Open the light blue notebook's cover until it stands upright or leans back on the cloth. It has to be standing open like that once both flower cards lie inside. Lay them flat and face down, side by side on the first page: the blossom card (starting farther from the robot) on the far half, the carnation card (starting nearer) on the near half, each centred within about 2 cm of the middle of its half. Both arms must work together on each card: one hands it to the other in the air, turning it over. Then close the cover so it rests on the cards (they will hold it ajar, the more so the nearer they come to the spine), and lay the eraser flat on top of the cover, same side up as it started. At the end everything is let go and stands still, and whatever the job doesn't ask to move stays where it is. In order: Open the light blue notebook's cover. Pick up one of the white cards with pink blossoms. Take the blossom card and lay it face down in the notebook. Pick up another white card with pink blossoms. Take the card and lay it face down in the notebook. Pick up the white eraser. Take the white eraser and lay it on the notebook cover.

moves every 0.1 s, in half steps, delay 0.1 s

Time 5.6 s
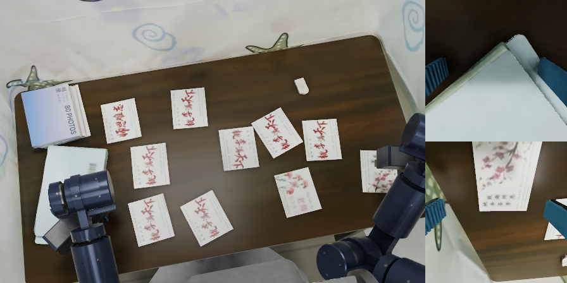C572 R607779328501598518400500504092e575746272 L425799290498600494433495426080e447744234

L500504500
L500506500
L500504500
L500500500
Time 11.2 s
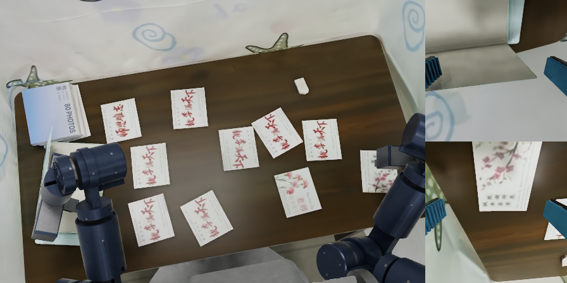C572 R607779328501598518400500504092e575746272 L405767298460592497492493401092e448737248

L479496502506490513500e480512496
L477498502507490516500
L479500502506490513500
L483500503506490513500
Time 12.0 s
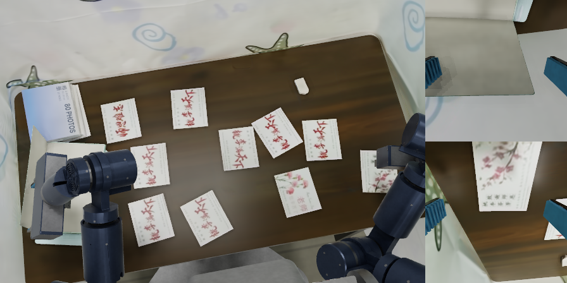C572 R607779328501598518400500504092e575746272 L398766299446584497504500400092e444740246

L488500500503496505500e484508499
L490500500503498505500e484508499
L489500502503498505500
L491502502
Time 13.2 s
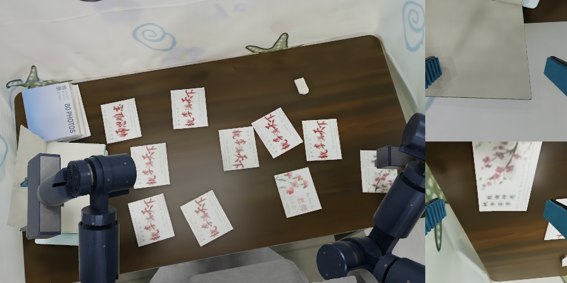C572 R607779328501598518400500504092e575746272 L393767299441581498509504400092e441742245

L496500501
L496500499500498502500
L496502501
L494502501502500502500
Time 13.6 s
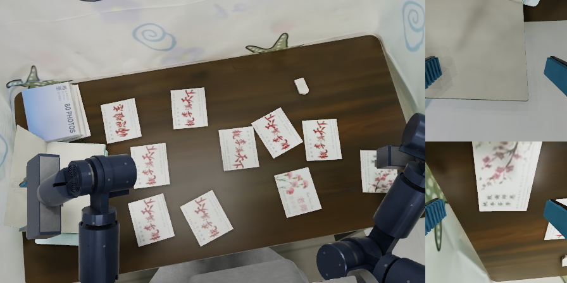C572 R607779328501598518400500504092e575746272 L393767299440580498510505401092e440743244

L494500501
L496500499
L496500499502498502500
hold
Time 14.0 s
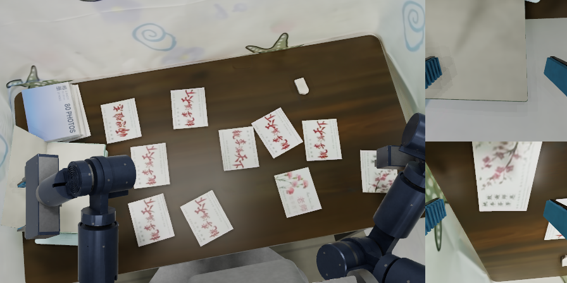C572 R607779328501598518400500504092e575746272 L391768299439579498510505401092e440743244

hold
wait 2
R488524488485500495500 L543486500500498498495
R475546479469500490500 L584472497503496496495
R481552482475500491500 L577472500513482486494
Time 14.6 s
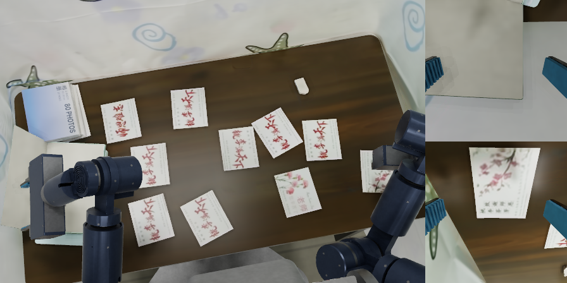C572 R605783326503599510400503504092e574746271 L396766299439579498512507401089e443742244

R490548490487500496500 L553478508520468477494
R495548495494500497500 L545480510523464476494
R498546500e521516473 L543480512523462474494e517472532
R498532498e526516480 L543480512523462472494e511474530
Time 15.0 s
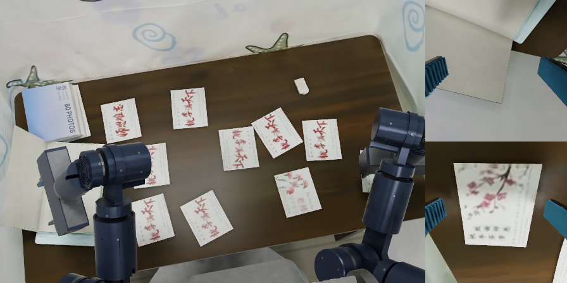C572 R603793324507600500400507503092e574747268 L409761300452588498536517408080e452734248

R502516498 L540480513525462474494
R502508500 L542480514525460472494
L543480512525462472494
L543480512525462472494e507488507
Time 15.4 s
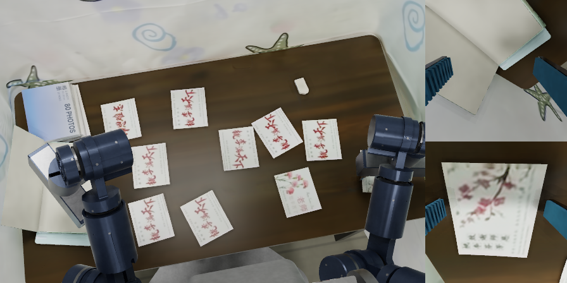C572 R603797324507600500400507503092e577749266 L418757303471596503566522428071e456728253

Re523508498 L541480511523462474494e499496506
Re527510499 L538480513525462474494
Re510504500 L523490508515480484494e500502498
L525490507513480484494e496506497
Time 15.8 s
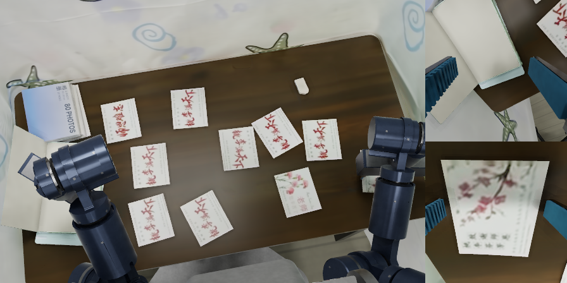C572 R603797324507600501400507503092e579750265 L426753305487598516586519453062e459726253

Re512504500 L515492505510482490494e492506501
L523488506513478484500
L534482512523466476500
Re510504500 L523488508515480484500e496510491
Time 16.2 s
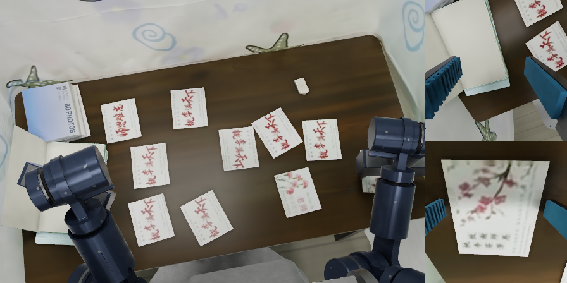C572 R603797325507600501400507503092e580750265 L430751306494597522594513467056e458726252

L523490506513478484500e488518490
L534482512520466477500
L523488506513480486500
L506500499
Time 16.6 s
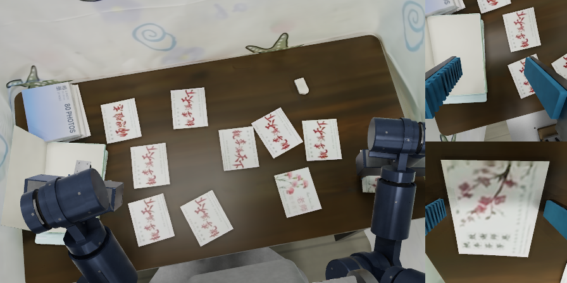C572 R603797325507600501400507503092e581750265 L437747309503593536600501491056e461727248

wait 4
R500502500
R500504500
R502504500
R502504498
R500504500
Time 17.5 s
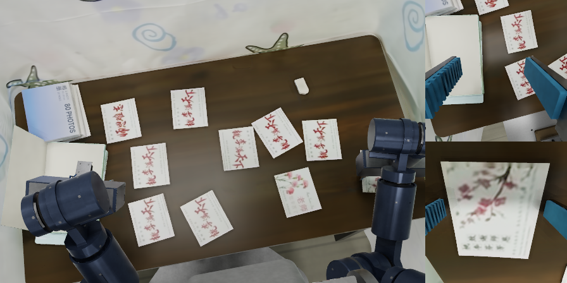C572 R603797324507600500400507503092e581751265 L437747309503593537600500492056e461727247

R500504500500502500500e518506499
R500504500e521506498
R502504498
hold
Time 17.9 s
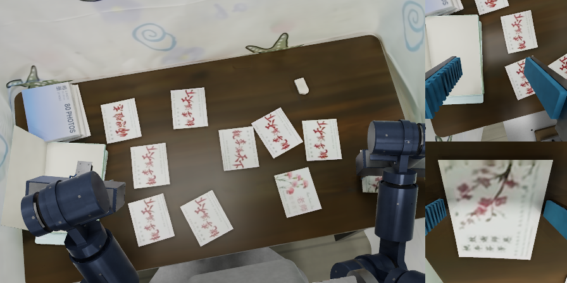C572 R603798324507600501400507504092e583751264 L437747309503593537600500492056e461727247

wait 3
R500502500
R504502501
R504500501
R504500501
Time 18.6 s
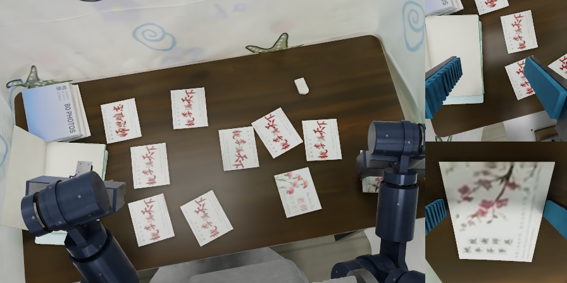C572 R603798324507600501400507504092e584751264 L437747309503593537600500492056e461727247

R504500499
R504500499e516504501
R504502501499500504500e520504502
R504504501499500506500
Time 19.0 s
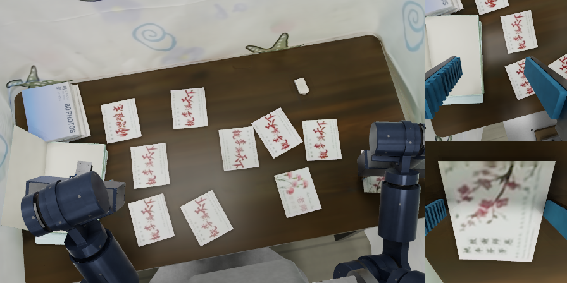C572 R604799324506600500400506504092e586752264 L437747309503593537600500492056e461727247

R504502501
R504502501501500504500
R504504501501500508500
R502504498501500506500
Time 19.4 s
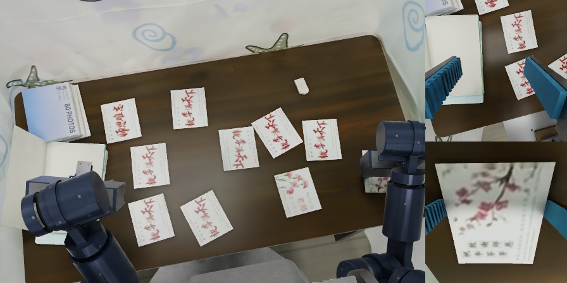C572 R605799324503600500400503504092e587752264 L437747309503593537600500492056e461727247

hold
hold
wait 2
R500500500500500500495
R500500500500500500495
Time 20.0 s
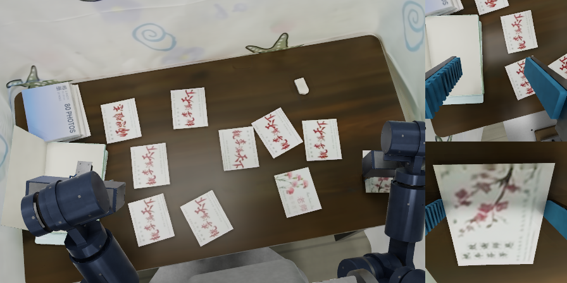C572 R605800324500600500400500504092e588753265 L437747309503593537600500492056e461727247

R500500500500500500495
R500500502500500500495
R500500500500500500495
R500500500500500500508
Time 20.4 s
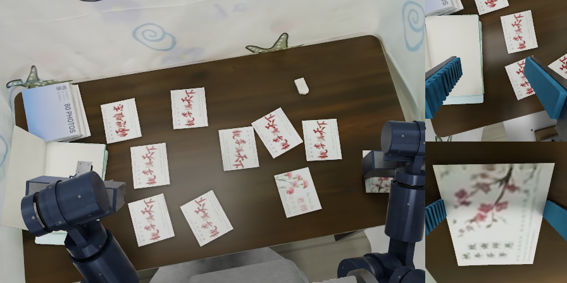C572 R605800324500600500400500504090e588753265 L437747309503593537600500492056e461727247

hold
R500486500
R500474500
R500472502
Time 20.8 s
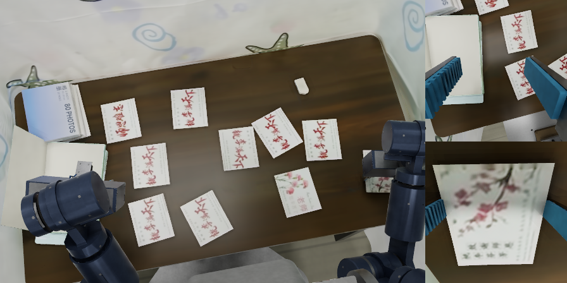C572 R605798324500600500400500504090e588752265 L437747309503593537600500492056e461727247

R500472500
R500484500
R500496502
hold
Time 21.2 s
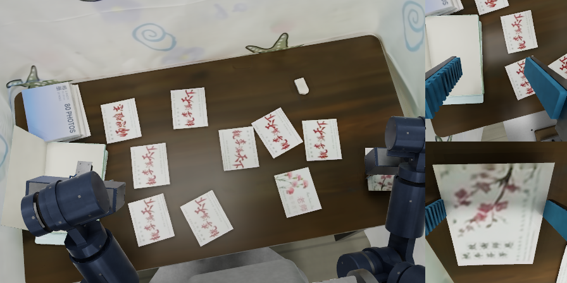C572 R605794324500600501400500504090e588752267 L437747309503593537600500492056e461727247

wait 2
R478488500505466507500 L508498501500500500495
R455478502512434512500 L514498503500500500495
R447478499516428513500 L516498503500500500494e477518504
R447478499514426515500 L518500503500500500494e470522507
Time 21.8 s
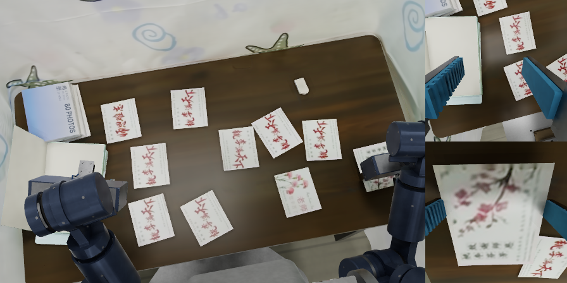C572 R599790325493600506404495472090e589752267 L439747309503593537600499493050e461727246

R447478499514426515500 L516500503502502502494
R447476500516428515500 L516500501500502500494
R445476500514430515500 L518498501500500500494
R443478500514432515500 L518498503500500500495e483510505
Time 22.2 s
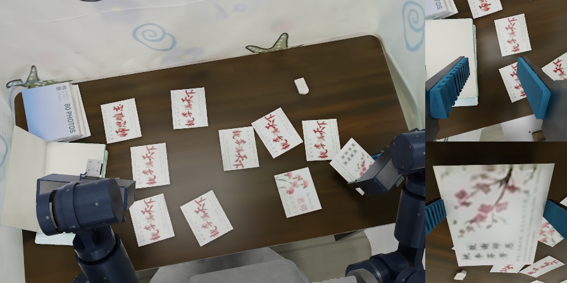C572 R587785324478597509436492424090e593753266 L443747310503593538600500492041e458730246

R439478499513440517500 L518500503e478512508
R435480498513446519500 L516498503
R429482499511452520500 L516498503
R427482499508460522500 L516498503
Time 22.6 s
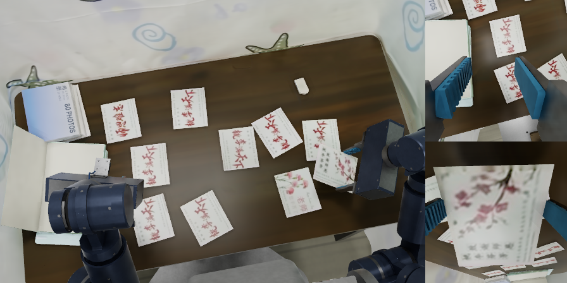C572 R573781324462593504477495403090e594753268 L446747310503593537600500492038e457731247

R421484500508466524500e507500507 L518500501
R414486501507472526500e506500501 L518500501e491504502
R413486500503480527500 L518498503e489506506
R407488499501486529500 L515498505
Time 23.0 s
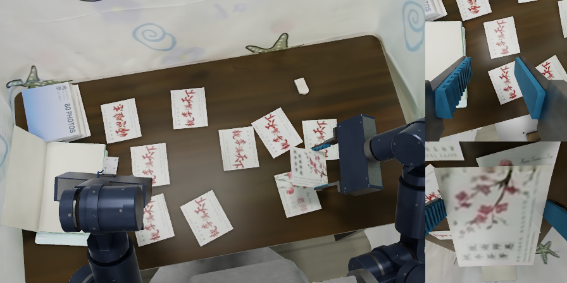C572 R556778324446584498502499400090e594752270 L450746311503593538600499492038e457731246

R399490498499494530500 L518500503
R395490497496500532500 L518500501
R392492499494506533500e475500469 L518498501
R391492498492508535500e480502466 L518498503
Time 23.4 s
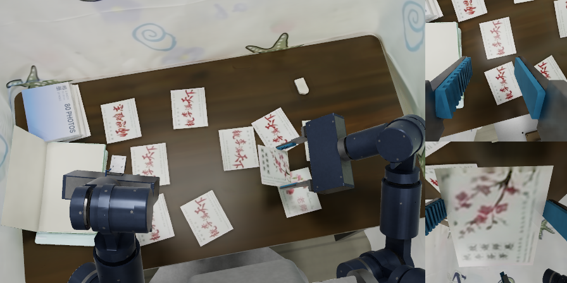C572 R534775324428569496505499400090e586751266 L454746311503593537600500492038e457731246

R392492499492508533500 L516498503e493502507
R391492498492510533500 L518498503e491504506
R389492498492510535500 L518500503
R392492501492510535500e488498475 L516500503
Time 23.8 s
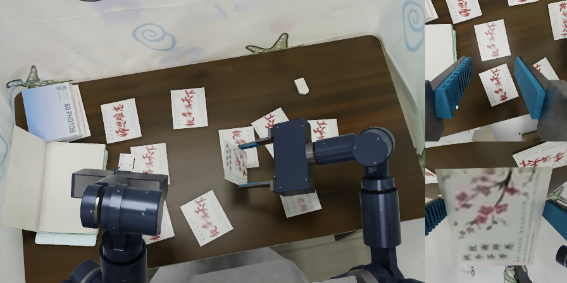C572 R514774325414551497500495400090e581751260 L457746312503593538600500492038e457730247

R391492498490510535500e497500481 L516498503
R392496499490510533500 L518498503
R392494501492510533500 L516504503
R390490500492510535500 L515508505
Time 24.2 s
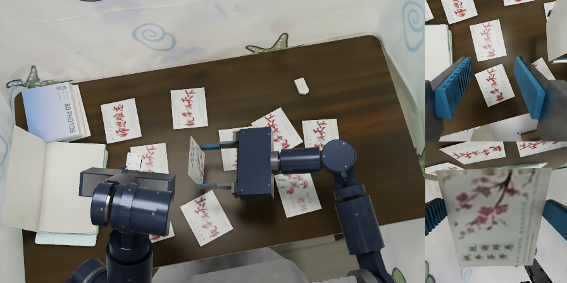C572 R490773324404528501495488401090e577750255 L461746313503593537600500492038e458730246

R390490500490510535500e486492520 L510520510e486512499
R390488500490510535500e487490536 L506530513e480518498
R441496499495506517500 L501540514
R489496504 L501544516
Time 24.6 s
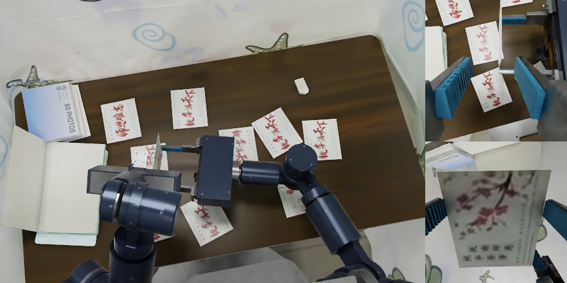C572 R465772324400501508492480402090e571747259 L463750315503593538600500492038e456732246

L501544516
Re519506509 L501544516
Re519506509 L500524510
L500506502
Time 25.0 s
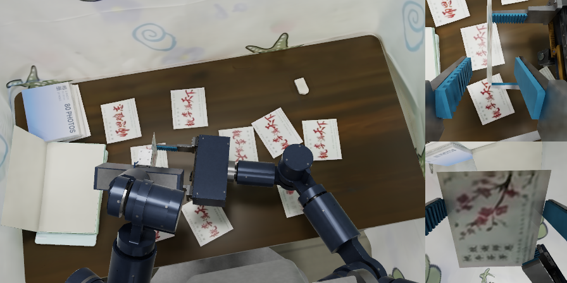C572 R464770324400500508492480402090e572747260 L464758319503592538600500491038e453735243

hold
hold
hold
hold
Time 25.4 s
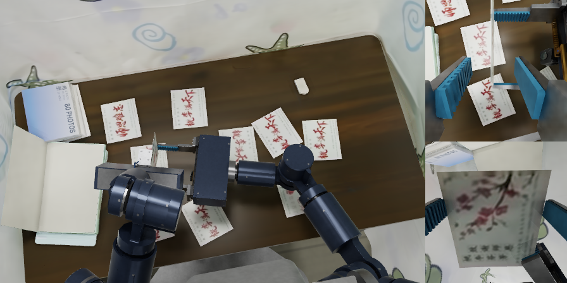C572 R464771324400500508492480402090e572747260 L464759319503593537600500491038e453736243

hold
hold
hold
L500500500500500500462
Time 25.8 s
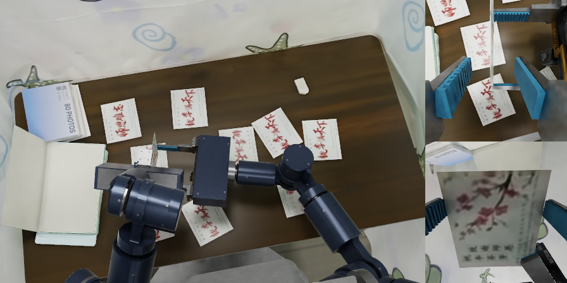C572 R464770324400500508492480402090e573747260 L464759319503593537600500491038e453736243

L500500500500500500462
L500500500500500500481
hold
hold
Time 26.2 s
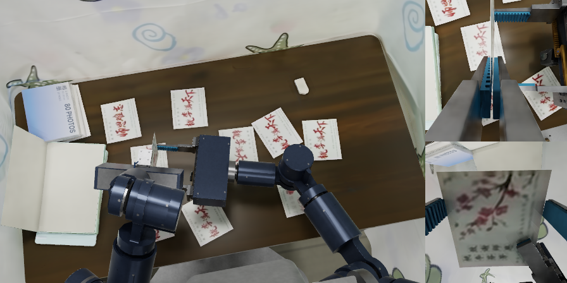C572 R464771324400500508492480402090e573748260 L464759319503593537600500492002e453736243

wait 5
R502500500500500500514
hold
R542500495
R581500492e560526474
R589506500503496482500e576528485
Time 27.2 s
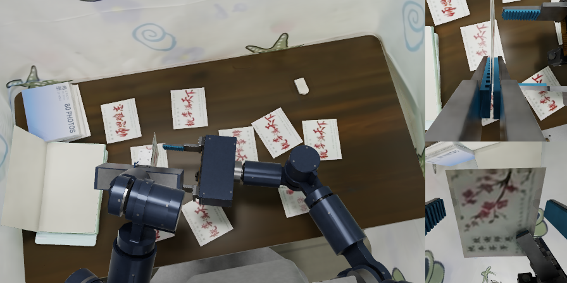C572 R470770324400500509491480402092e576749259 L464759319503593537600500492002e453735243

R584506507505490464500
R579504514511486451500 L459492515486516512498
R576506520515484442500 L419484532470534521498
R573506522513486439500 L410480536465536522498
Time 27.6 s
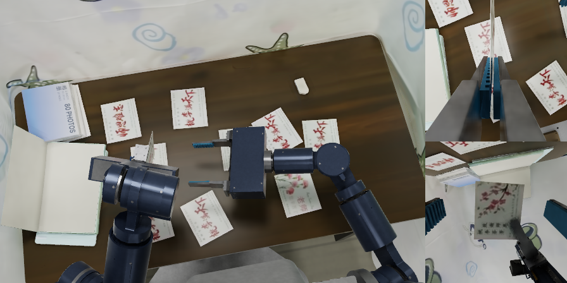C572 R487771326404528501494485401093e589752262 L458759321501595530598505481002e452733249

R575502522513486441500 L406478538467536524498e481436592
R570502517508494447500 L415486533473536528498e490442565
R567500512505500448500 L424494529474534530498
R562504503500508453500 L433502522479532535498
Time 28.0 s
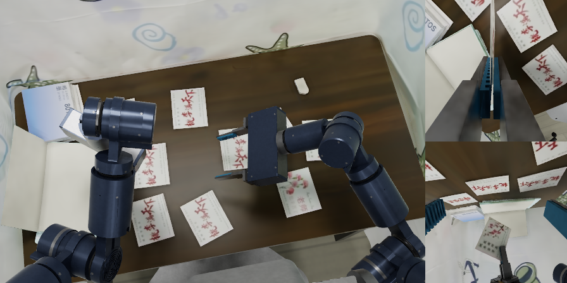C572 R502772329424565498496492400093e593749276 L439756328486599508586516452002e446722268

R558504496495516458500 L442508516483532538498
R551506489492524464500 L451518511488534543498e507502493
R546506484490532468500 L460524509494534544498e515520476
R543508475487540471500 L471532503494532544498
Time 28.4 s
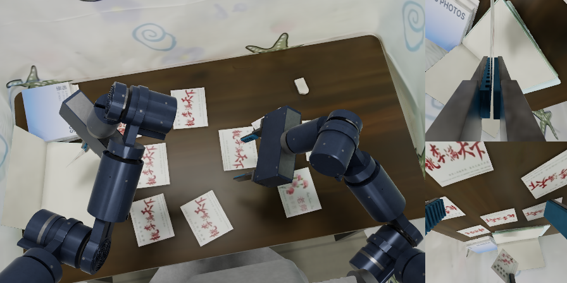C572 R515773328447585504478490403093e590746281 L427759331459591504564532430002e442720271

R540506469486546475500 L471532503495532548498
R537508466486550477500 L471532501495534548498
R537510464486552477500 L471532501496534546498
R537508466486552477500 L471532501496532544498
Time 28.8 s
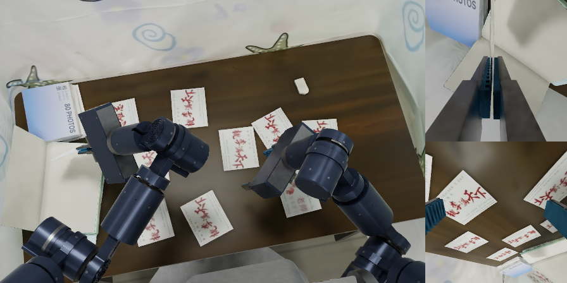C572 R523775322467594509442487419093e584746276 L422765332432572515530546417002e441728265

R537508464486550477500 L471534503496534546498
R535508466486550479500 L479534502498524532498
R535508464484552479500e477492492 L484536501498516520498
R537508464484550477500e482492499 L488538500498506510498
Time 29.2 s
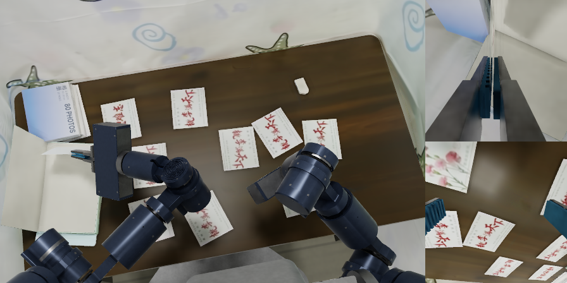C572 R531777314486599507414492450093e576745270 L416773332419552529499548412002e436735258

R539508466486550477500 L492540499
R520504481492528488500 L498522500
R503500494 L500504500
hold
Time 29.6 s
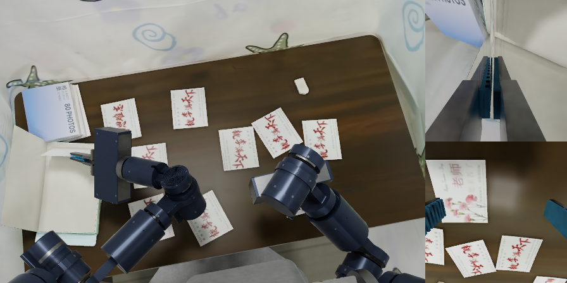C572 R537778309499600501403500476093e573744269 L414779333418549530496548412002e435736257

hold
hold
L499498504500500500524
L501496508500500500524
L501494508500500500511
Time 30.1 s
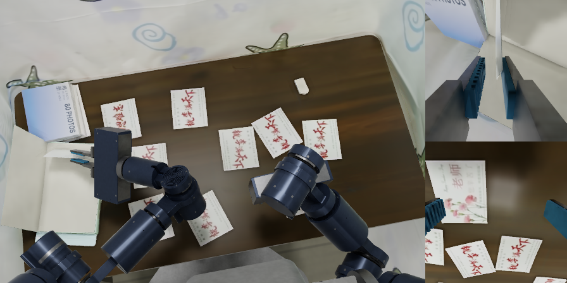C572 R537778308500600500403500476093e572744269 L415779333418549530496548412020e435736257

L500494510
L500506498
L501516486
L499518484
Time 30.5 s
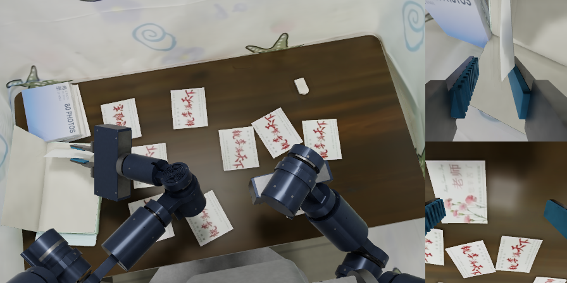C572 R537778308500600500403500476093e572744269 L415778334418549530496548412026e435736258

L499518482
L500520480
L500522480
L499516486
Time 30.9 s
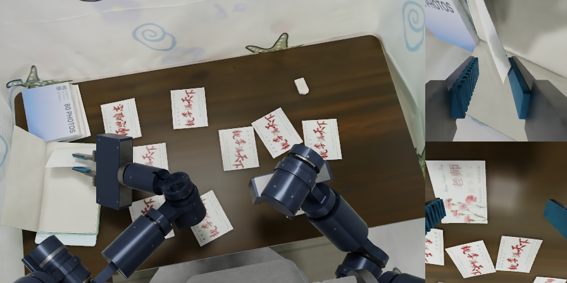C572 R537778308500600500403500476093e572744269 L415783330418549530496547412026e435738255

L499514486
L499518482
L500520480
L499514486
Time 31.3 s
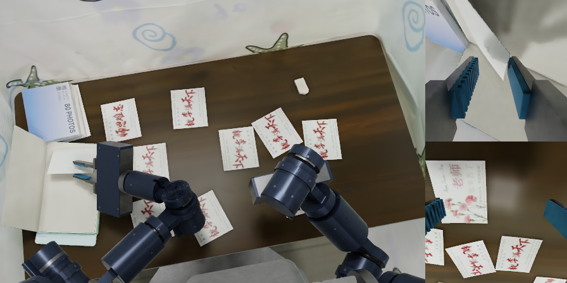C572 R537778308500600500403500476093e572744269 L415787326418549530496547412026e434740252

L499510484
L500510476
L501512474
L499508482
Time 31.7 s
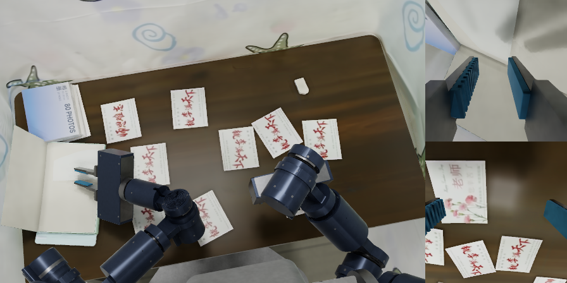C572 R537778308500600500403500476093e572744269 L415789322419549531496548412026e433742249

L503500482
L506492479
L506492479
L505494483
